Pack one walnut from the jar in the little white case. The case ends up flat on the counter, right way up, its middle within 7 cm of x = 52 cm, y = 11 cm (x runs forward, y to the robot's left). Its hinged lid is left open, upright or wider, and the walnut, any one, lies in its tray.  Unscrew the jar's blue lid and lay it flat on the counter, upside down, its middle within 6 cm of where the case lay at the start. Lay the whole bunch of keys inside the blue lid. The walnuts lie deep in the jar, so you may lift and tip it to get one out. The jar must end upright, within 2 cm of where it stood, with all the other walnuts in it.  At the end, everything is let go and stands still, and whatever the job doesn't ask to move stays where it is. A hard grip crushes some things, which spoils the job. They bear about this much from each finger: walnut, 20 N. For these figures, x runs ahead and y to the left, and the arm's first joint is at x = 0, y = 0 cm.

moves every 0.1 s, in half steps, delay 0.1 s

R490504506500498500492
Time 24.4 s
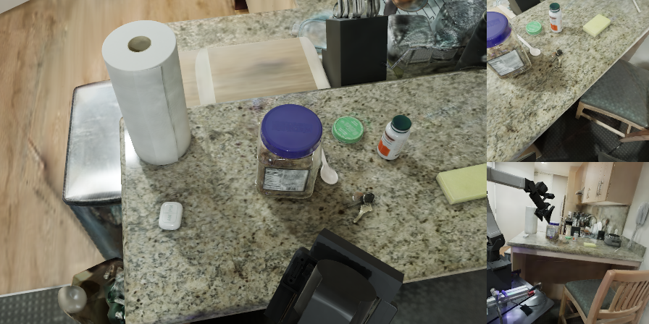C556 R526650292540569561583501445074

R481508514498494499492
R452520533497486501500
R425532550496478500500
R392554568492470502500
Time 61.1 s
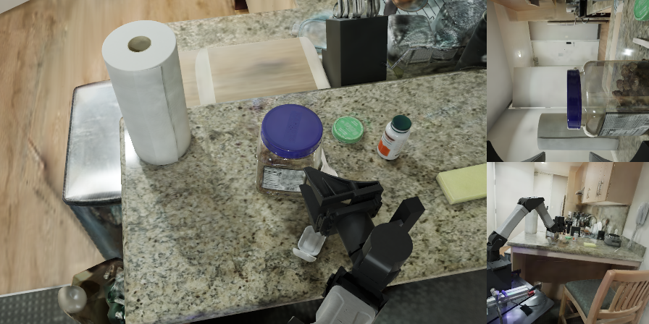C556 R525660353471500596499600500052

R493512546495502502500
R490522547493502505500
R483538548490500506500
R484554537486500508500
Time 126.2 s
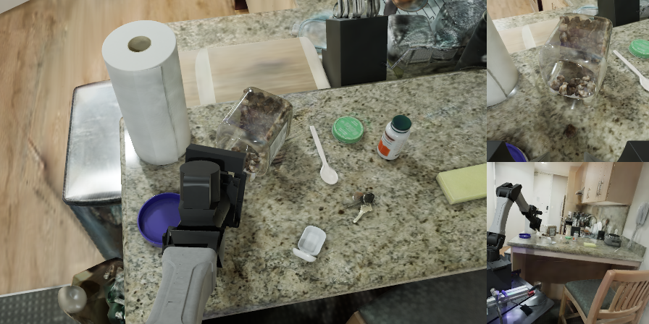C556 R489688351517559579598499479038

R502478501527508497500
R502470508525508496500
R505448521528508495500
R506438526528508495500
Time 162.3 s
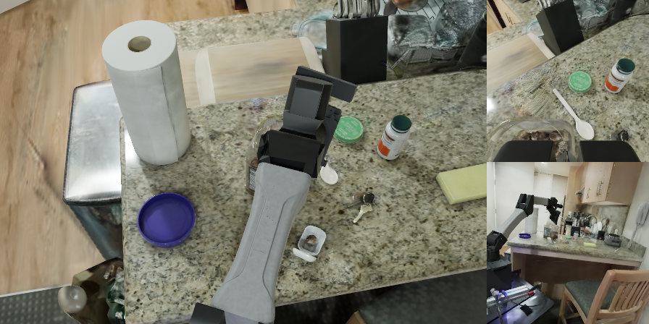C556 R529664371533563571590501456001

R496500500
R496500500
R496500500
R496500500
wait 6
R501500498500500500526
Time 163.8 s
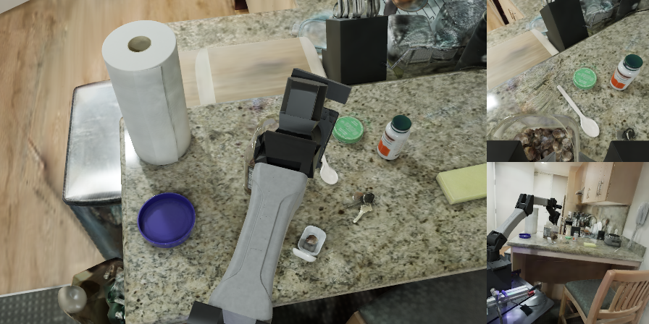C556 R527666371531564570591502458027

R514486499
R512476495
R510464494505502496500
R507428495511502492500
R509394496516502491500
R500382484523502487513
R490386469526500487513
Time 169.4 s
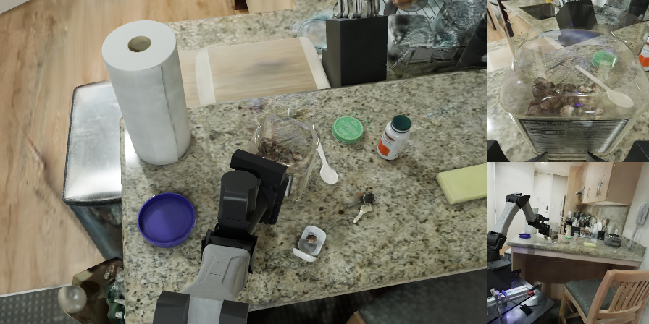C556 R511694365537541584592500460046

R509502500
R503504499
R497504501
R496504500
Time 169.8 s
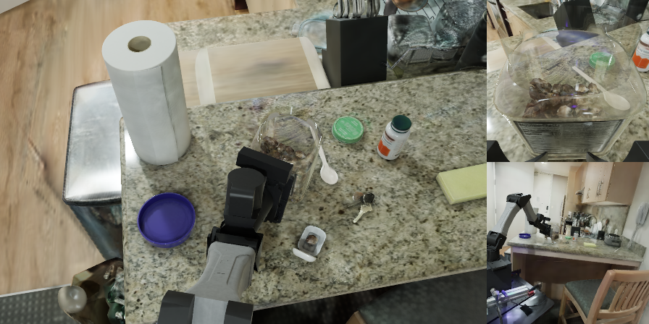C556 R513694365537542583591500460046

R496502500
R496500500
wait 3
R496494491497502501493
R495490479492502502493
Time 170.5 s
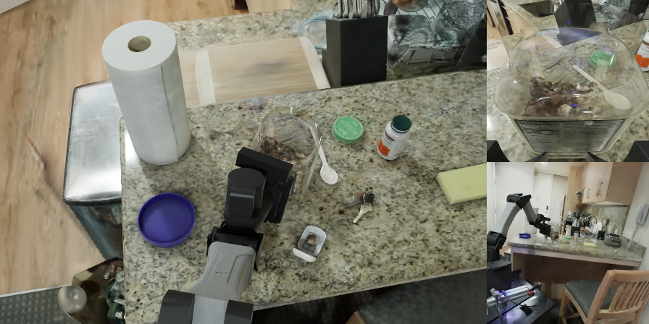C556 R512694365536542583592500460041

R492464461489504503500
R489436449489506503500
R497404439491512504500
R510384432492516507500
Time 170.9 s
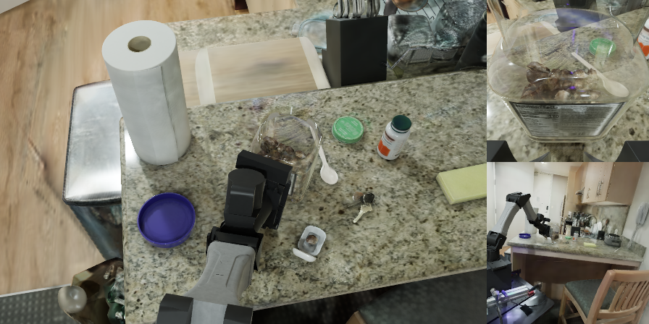C556 R511693360535551579592498460039

R545394422488526509500
R578412413482536513500
R618428421483546511500
R640432428485552510500
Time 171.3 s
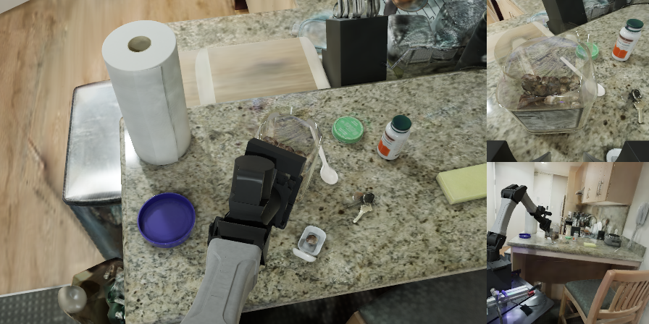C556 R519681351540558571587500451039

R638466461493548505500
R627502492498544504500
R607556513495538504500
R592598512487532507500
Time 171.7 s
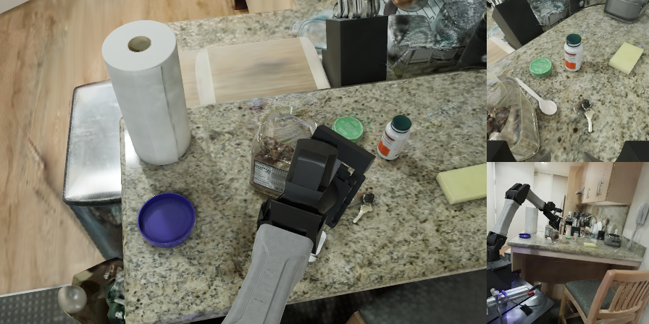C556 R542675351553558562575502434039

R565588502487526507500
R550550500495522502500
R532504499502516496500
R523478504507512495500
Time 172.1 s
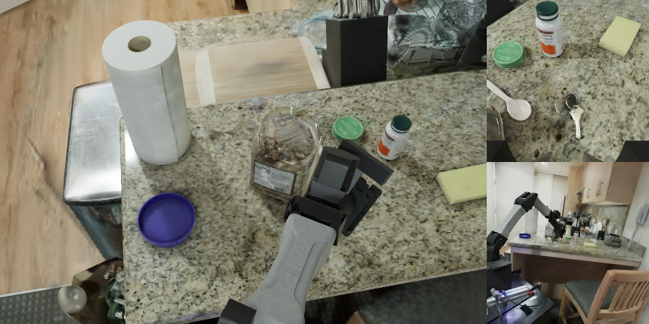C556 R549690351554566553570499429039

R517476502507512495500
R516482500505512496500
R516482500505510496500
R517484498505510496500
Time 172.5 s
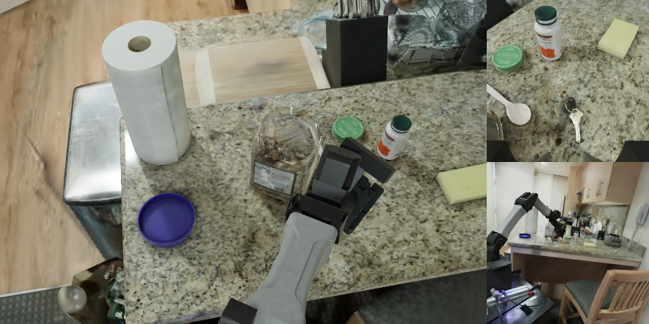C556 R549688352555564553570500428039

R514490496502508496500
R509494496502506496500
R507494499
R504494500
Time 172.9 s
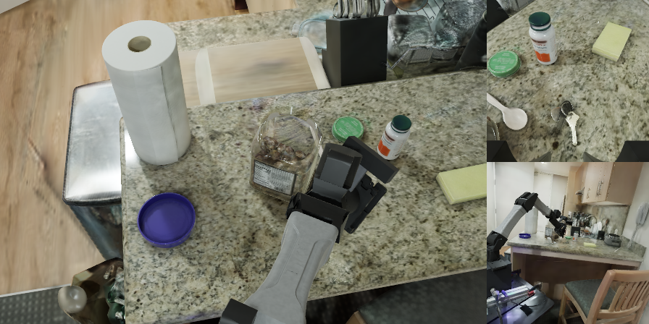C556 R550688352558563552567499426039

R502496501
R501496503
R501496503
R499496502
R499496502
R499496502
R499496502
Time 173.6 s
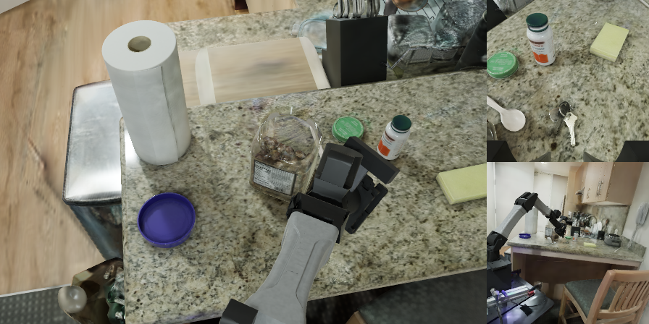C556 R551687351558563551567499426039

hold
hold
hold
hold
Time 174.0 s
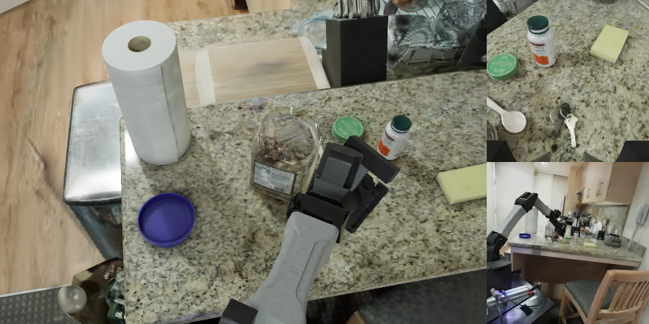C556 R551687352558562552567500426039

R507504504500504500500
R517510511501508498500
R535518528502514496500
R551526544501518494500
R559542551500520496500
R557556542495522497500
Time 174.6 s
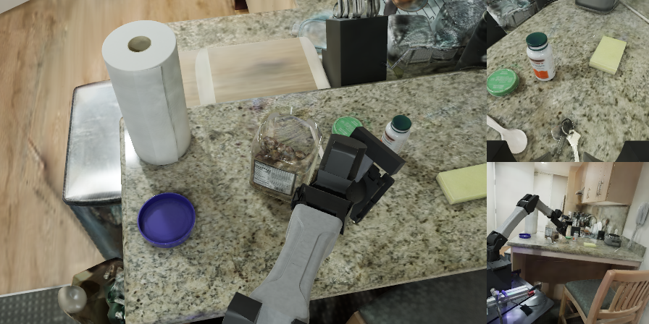C556 R557685360564556552563502422039

R544562529493518501500
R534558521493516501500
R519556506492510502500
R513552501492508502500
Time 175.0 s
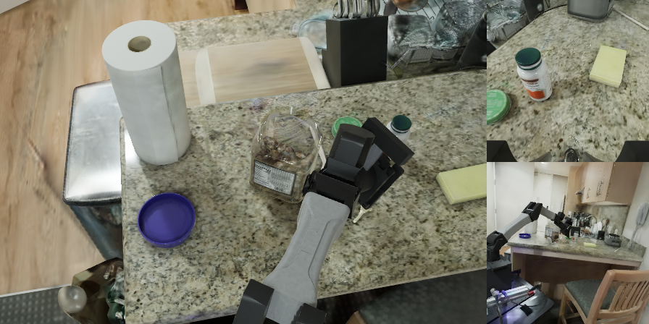C556 R564689367569553550557502418039

R507554492491506504500
R506556494491504504500
R504558493491504504500
R504560493491504504500
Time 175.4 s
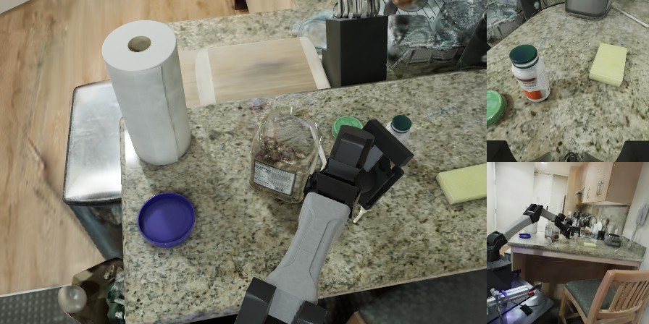C556 R565693367569554548557502418039

R505556496494504503500
R505552496494502503500
R505544496495502502500
R504538497
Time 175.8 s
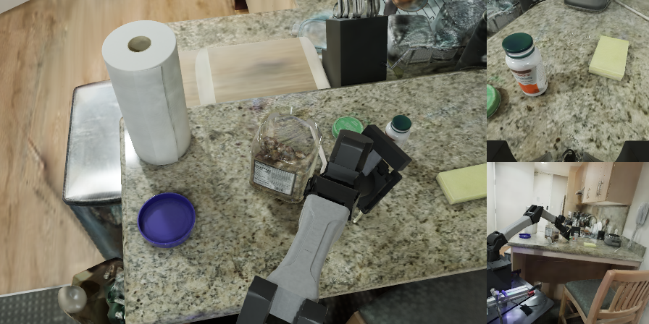C556 R565696366568556547556501417039

R504538497
R502538496495502502500
R502538496495502502500
R502540496494502503500
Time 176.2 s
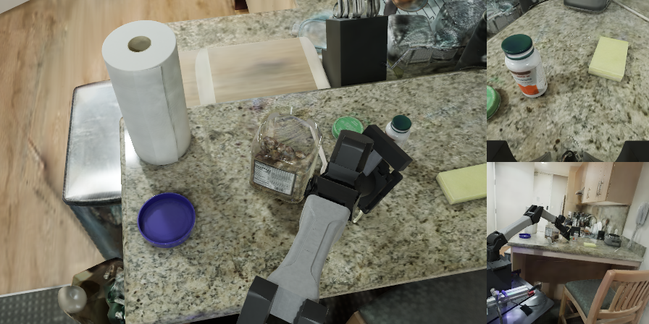C556 R565696366569555547556501417039

R502536496495502502500
R501522498
hold
R502486501
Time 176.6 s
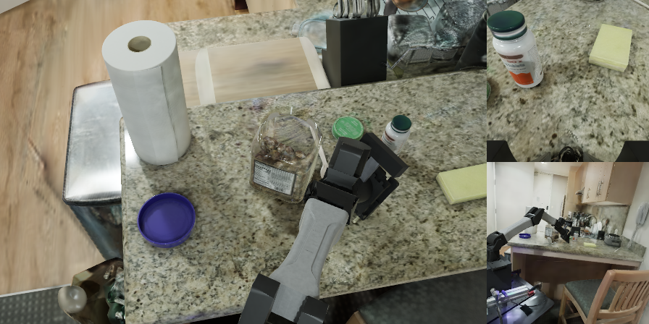C556 R565702366568558545556499417039

R501488503
R499488502
R500490500
R498494499
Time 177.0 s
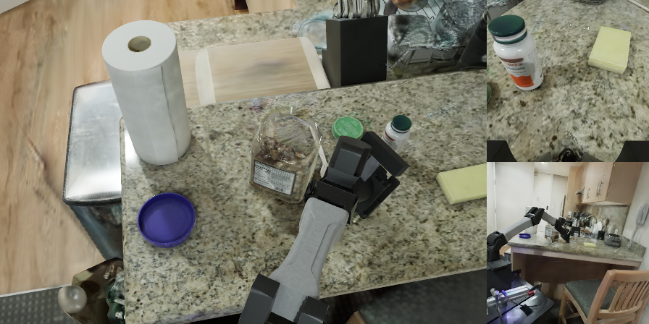C556 R565701366569557545555499417039

R498494499
R498496499
R498494499
R498496499
R498494499
R498496499
R498496499
R498496499
R498496499
R498496499
R498496499
R498496499499500502495
R498496499499500502495
R500496500500500500493
R501492503503500499493
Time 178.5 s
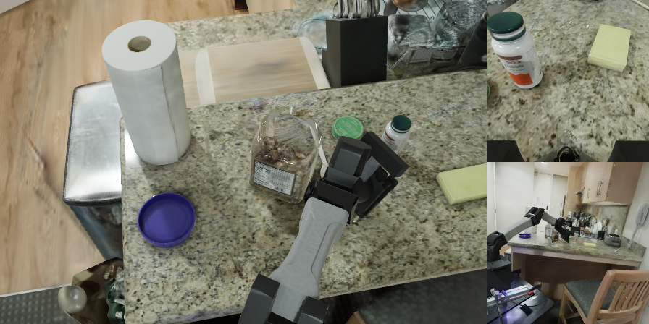C556 R565702365568558544555499417032

R501492503503500499495
R501492503503500499493
R501494503503500499493
R501494503502500501493
